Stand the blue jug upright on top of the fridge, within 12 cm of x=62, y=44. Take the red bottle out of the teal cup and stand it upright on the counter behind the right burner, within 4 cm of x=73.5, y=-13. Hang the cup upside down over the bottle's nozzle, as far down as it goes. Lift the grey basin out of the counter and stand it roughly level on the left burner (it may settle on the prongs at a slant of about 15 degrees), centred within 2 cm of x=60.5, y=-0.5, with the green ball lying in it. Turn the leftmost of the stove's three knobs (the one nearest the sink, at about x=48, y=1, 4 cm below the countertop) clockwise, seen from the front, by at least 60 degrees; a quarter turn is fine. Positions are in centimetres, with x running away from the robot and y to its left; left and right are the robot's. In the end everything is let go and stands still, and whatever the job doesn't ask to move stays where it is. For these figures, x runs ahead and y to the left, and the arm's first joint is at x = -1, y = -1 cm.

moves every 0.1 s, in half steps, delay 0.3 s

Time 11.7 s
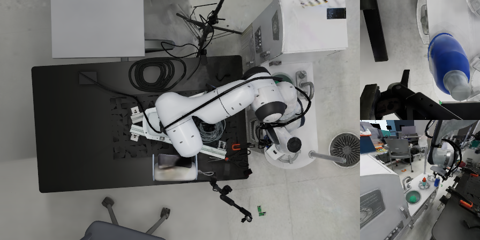C588 R641989221499600498600501498088e591836274

R506504506506496497500
R503504506504496499500
R504504504504496499460
R503502503504498499460
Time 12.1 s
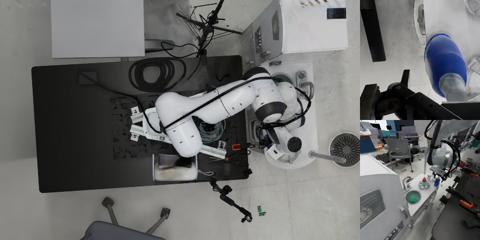C588 R643990221499600498600501499088e591837273

R503500503501498499460
R500500503501500499460
R499498504500500500460
R499496504500500500460
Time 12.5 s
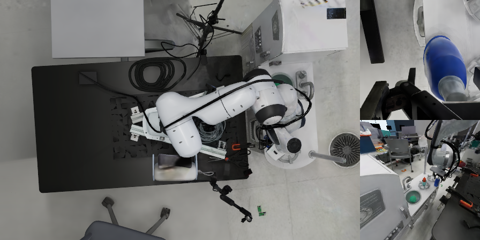C588 R643991221500600500600500501060e592837272

R500496503500500500460
R497496503500500500460
R497496503500500500461
R497496503500500500460
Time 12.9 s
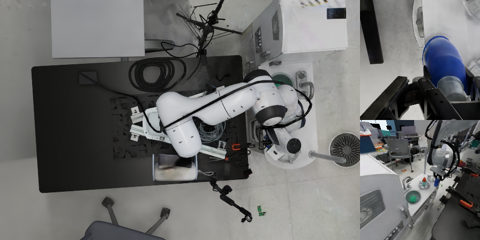C588 R643991221500600500600500501040e592837272

R497496503
R497496503
R497496503
R499496501
R497496500
R497498500
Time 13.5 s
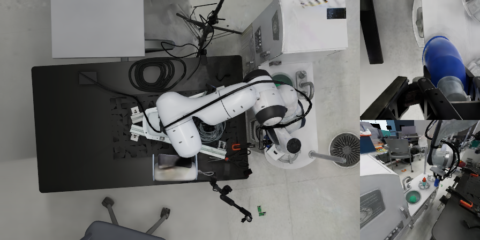C588 R643991222500600500600500501040e592837272

R496498499
R496498499
R499472501
R501446504
R506398511
R508360517
R505332537
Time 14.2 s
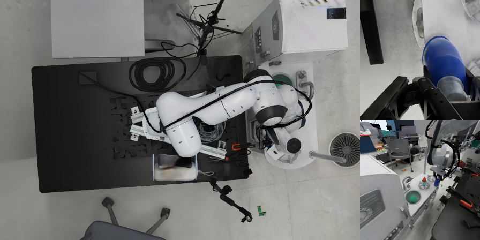C588 R643989222501600500600499501040e591834273

R500318557504500507490
R494320579504500507490
R491326593504500507490
R488338607504498507490
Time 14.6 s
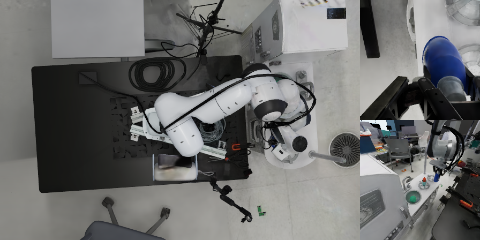C588 R648966226503600498600497504040e583819278

R487348617503498509490
R489356623503498509490
R492360623501498507490
R496360622500496506490
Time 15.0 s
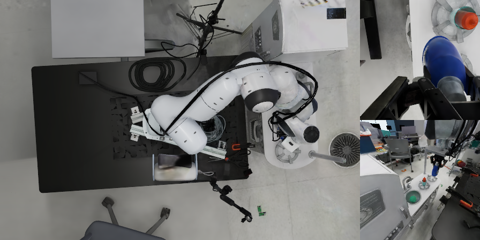C588 R649942242503600499600497507040e570802285

R499360619500496506490
R501358617500496506490
R505358616
R509358617499498504490
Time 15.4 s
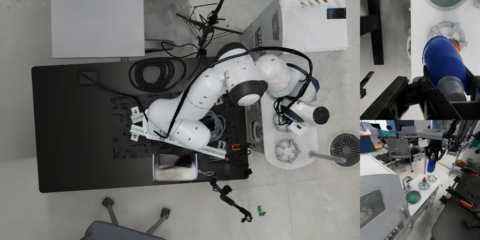C588 R650926259502600500599498512040e558792288

R516358622497498503490
R522362627496498504490
R525368633494498503490
R530382639493500501490
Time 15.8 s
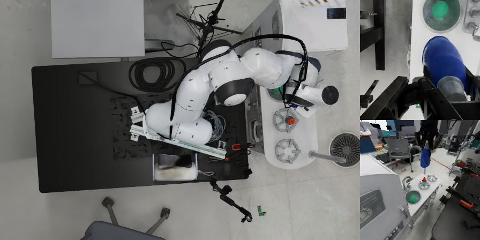C588 R650906281501600503599499517040e545784288

R534394643492500500490
R537416652489502500490
R543434657487504501490
R547462662484504501490
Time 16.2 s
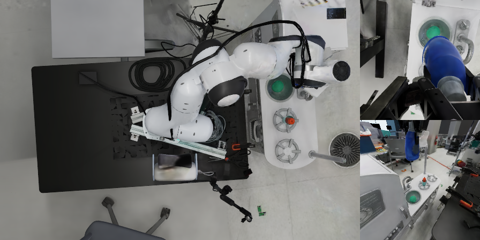C588 R651892301500600505598499520040e541782288

R553486664483506500490
R554506660483506500490
R556518656484506501490
R550540622484506501490
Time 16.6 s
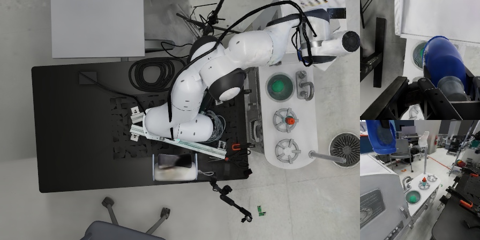C588 R654883330500600507598498522040e543788295

R543560589486508500490
R532568550487508501490
R524566524489506503490
R518546513490506501490
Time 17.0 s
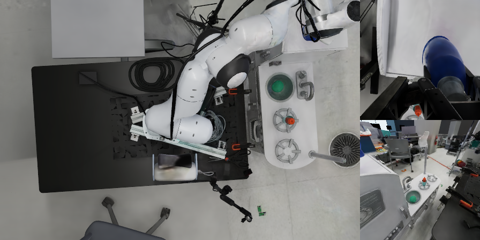C588 R658886347501600505598498522040e547796301

R515528510493506501490
R513514510494506500490
R511508511494506500490
R511508511494504500490
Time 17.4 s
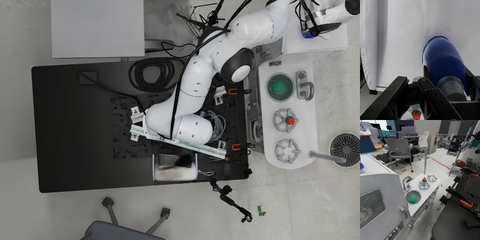C588 R660894349500600502598500521040e550803305

R510508510494504500490
R510510510494504500490
R510510510494506500490
R508510509494504500532
R506508509494504500532
R503502506496502501532
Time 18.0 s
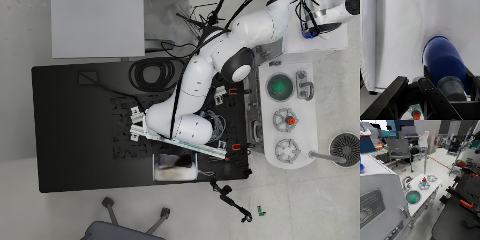C588 R661894349500600502598499520040e551804305

R500498503497500500523
R500494500500500500515
R499494496500500500505
R497496494
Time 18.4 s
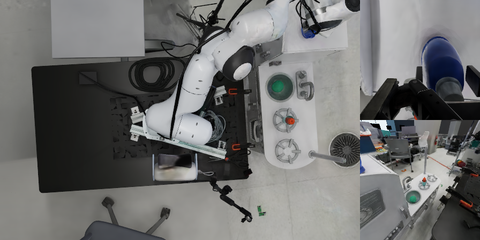C588 R661896351500600500598500519070e552806306

R497498494
R496498496
R497498497
R496498499
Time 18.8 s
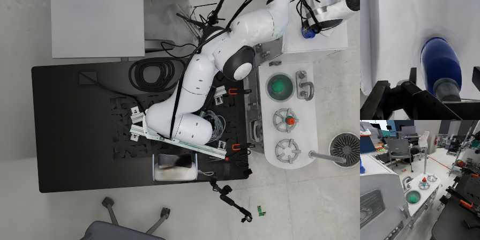C588 R662896350500600500598500518072e552806306

R496498499
R496498499
R497498497
R496498499
R496470496
R496442493
R495400472501500499500
R495370452504502499500
R489396404510508499500
R482436363516512499500
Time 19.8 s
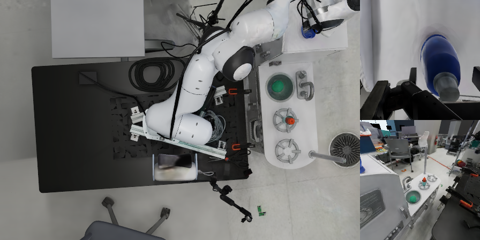C588 R662888348501600499598499518072e551802304

R473484330520514500500
R471514317523512497500
R469536320524512496500
R467546327527514493500
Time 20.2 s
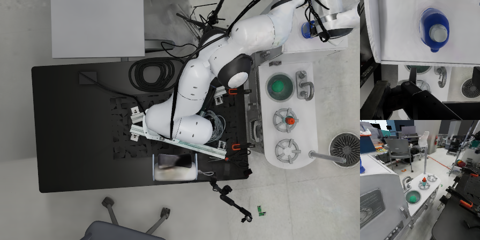C588 R663876332501600504599498511072e548794298

R471562340530516490488
R477576351534520489488
R485596366537522486492
R495608370538524485500
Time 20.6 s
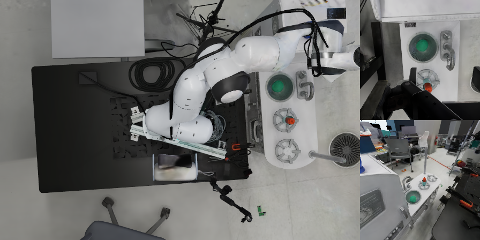C588 R660883300503599514600497500064e545783286

R505624383537526483500
R512634390534528483500
R519644397531530483500
R526656398527532485500
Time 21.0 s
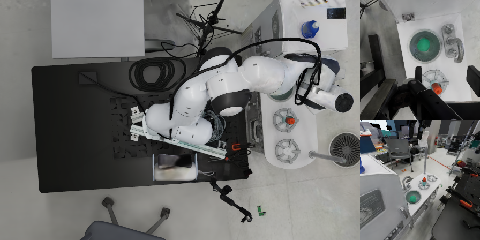C588 R657900281509594533599496486060e550781279

R530668397524532485500
R530678394523532486500
R528682397526530489500
R530682397527530490500
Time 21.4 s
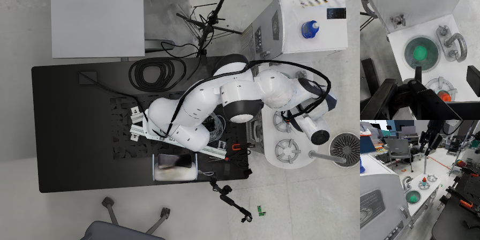C588 R657918269519587546595494471060e561787275

R535678396526530489500
R536678397526528489500
R533664405521526490500
R530650417520522492500
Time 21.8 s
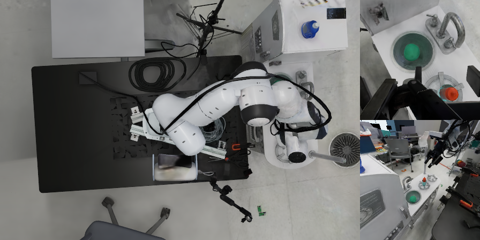C588 R658942256531577555589497455060e577802270

R527620434513518493500
R524596448510514493500
R521564465504508496500
R516540476
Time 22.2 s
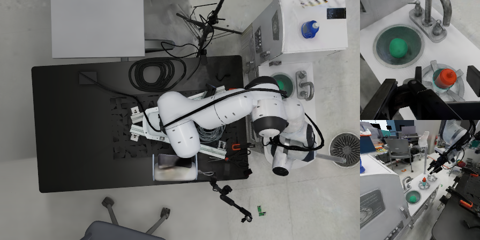C588 R660961245540569560583501444060e589818261

R513526482
R510520485
R506520483
R504520482
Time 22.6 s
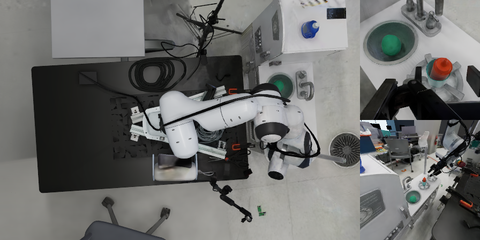C588 R661967243542567561582502442060e592825258

R502520482
R502516484
R501512490
R501506496
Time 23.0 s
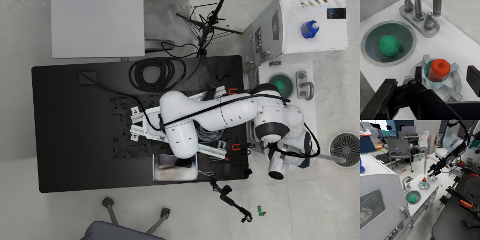C588 R662968242543567561581501441060e593826257

hold
hold
hold
hold
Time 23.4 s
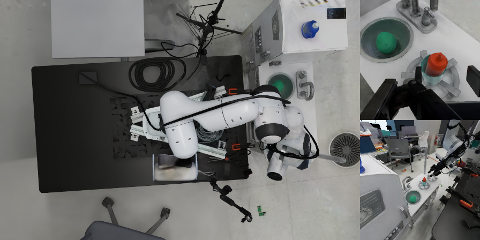C588 R662970241544567560581501441060e593828256

hold
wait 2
R499496501
R499496501
R506510511
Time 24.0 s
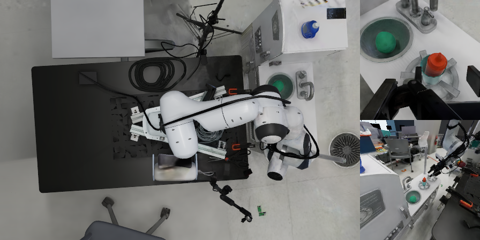C588 R662970241544567560581500441060e593828257

R513526521504500501500
R522548534507500501500
R529568538510500504500
R531576534510500504500
R530576527508502506500
R524558516506502506500
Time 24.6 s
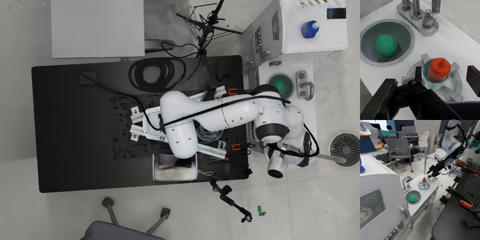C588 R665974247544565562581501442060e594832257

R520542509506502506500
R516526502504502504500
R511516497504504504500
R507512496504504504500
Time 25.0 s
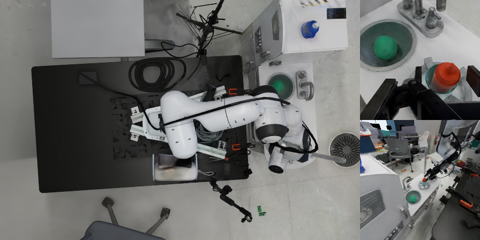C588 R667981250543564564582503442060e595838256

R504512496504504504500
R503512497504504504500
R504514499503504506500
R503512500
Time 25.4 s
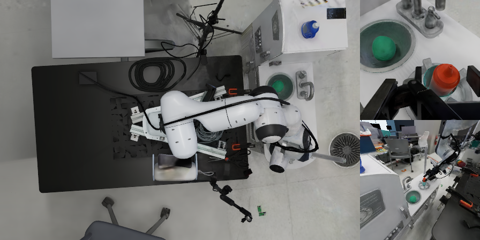C588 R668981250543564564581503442060e595840256

R503510500
R503508500
R503506500
R501506501500500500460
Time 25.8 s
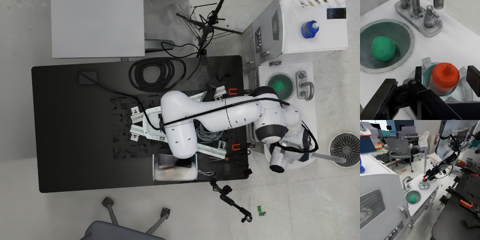C588 R669982250543564564581505441060e596841256

R500504500500500500460
R500502500500500500460
R500500500500500500460
R500500500500500500464
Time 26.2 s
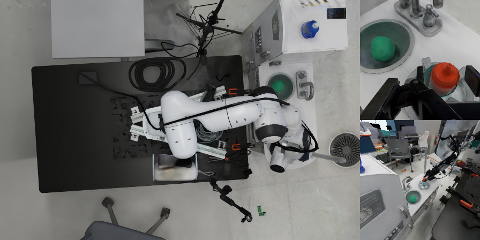C588 R669983250542564564581505441046e596841256

R500500500500500500467
R500500500500500500467
R499480501500500500467
R499460501
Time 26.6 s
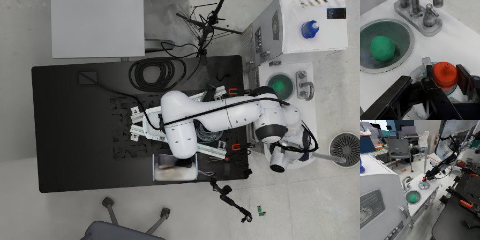C588 R669983250542564564581505441034e596841256

R497440503
R494420503
R487406501
R484394504
R483382503
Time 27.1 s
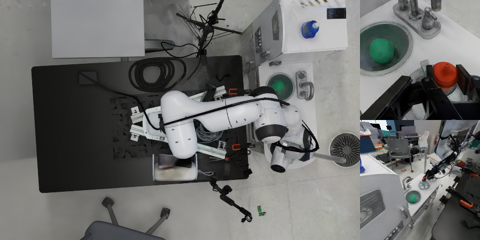C588 R671979250544564564580505440033e595838256

R482372501499500504490
R517406469497518503490
R551444438496534504490
R581486411494548503490
